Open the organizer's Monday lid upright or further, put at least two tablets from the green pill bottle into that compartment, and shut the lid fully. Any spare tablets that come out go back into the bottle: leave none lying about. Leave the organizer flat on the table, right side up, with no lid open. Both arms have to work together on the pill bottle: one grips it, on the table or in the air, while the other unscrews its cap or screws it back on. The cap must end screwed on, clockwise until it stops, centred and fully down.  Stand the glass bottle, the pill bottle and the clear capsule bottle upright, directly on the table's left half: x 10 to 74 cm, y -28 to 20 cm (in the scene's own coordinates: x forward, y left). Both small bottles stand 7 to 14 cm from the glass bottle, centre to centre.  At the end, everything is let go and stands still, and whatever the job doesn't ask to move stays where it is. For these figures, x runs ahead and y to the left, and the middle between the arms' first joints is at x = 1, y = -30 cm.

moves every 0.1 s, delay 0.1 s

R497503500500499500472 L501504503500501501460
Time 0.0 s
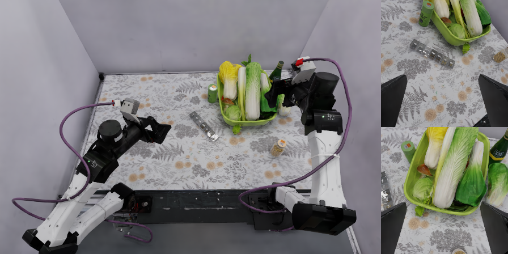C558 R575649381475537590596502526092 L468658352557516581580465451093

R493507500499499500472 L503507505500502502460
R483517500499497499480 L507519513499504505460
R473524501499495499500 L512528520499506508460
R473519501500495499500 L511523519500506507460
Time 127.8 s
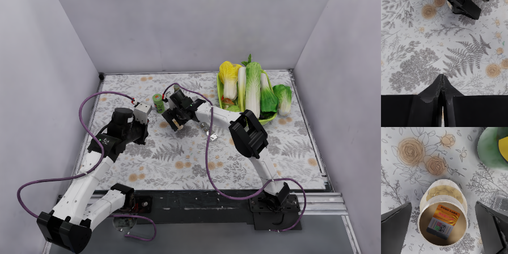C558 R477721395456579542569500573079 L450687358532564570591501458000

R526441476
R528440474
R529450474
R528461474497500497500
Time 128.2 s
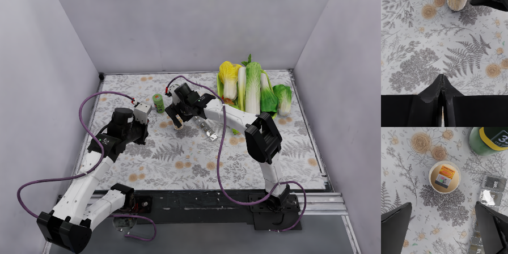C558 R482703390453576544568500573079 L450687358532564570591501458000

R523478479496500496500
R519489483496500496500
R513495489497500497500
R509494493
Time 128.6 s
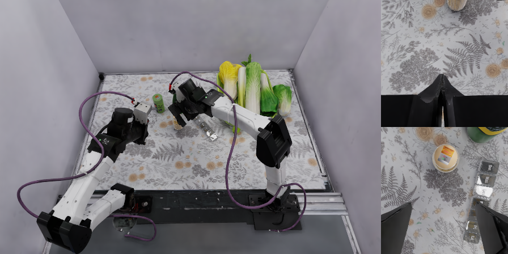C558 R487695385454578542568501573079 L450687358532564570591501458000

R507493495
R505492496
R505491497
R504491498
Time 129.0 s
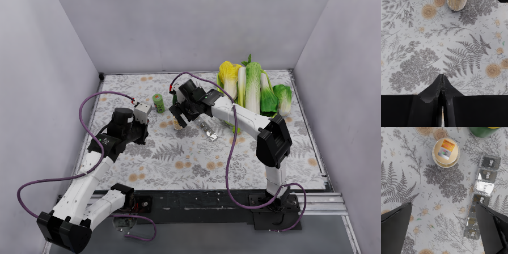C558 R488696384455580541568501573079 L450687358532564570591501458000

R504492498
R503495499
R502499500
R502503501
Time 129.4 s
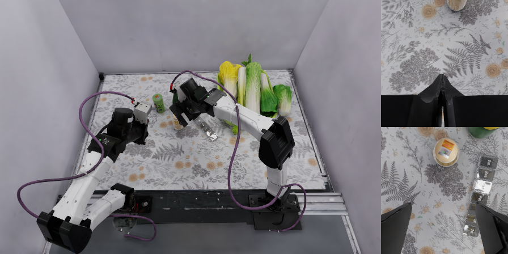C558 R488693383454578542568501573079 L450687358532564570591501458000

R501505501
R501504501
R500504500
R499504500
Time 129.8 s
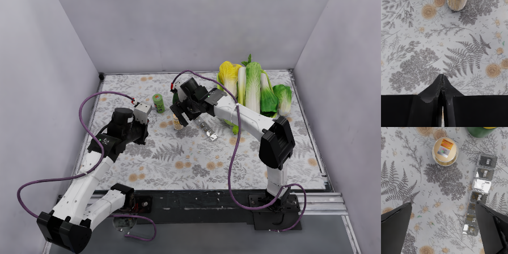C558 R489693383455579542569501573079 L450687358532564570591501458000

R500504500
R499504500
R500504500
R500504500
R499504500
R500504500
R500504500
R500504500
R499502500
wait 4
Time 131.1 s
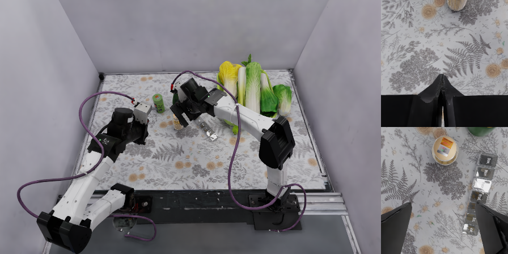C558 R489693383455579542568501573079 L450687358532564570591501458000

hold
hold
hold
hold
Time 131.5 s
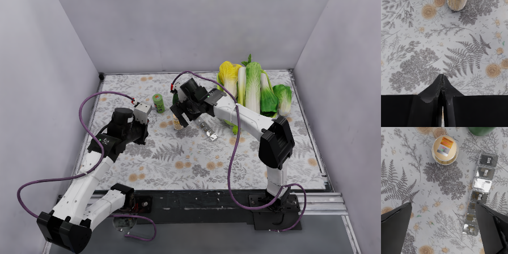C558 R489694383455579541568501573079 L450687358532564570591501458000

done
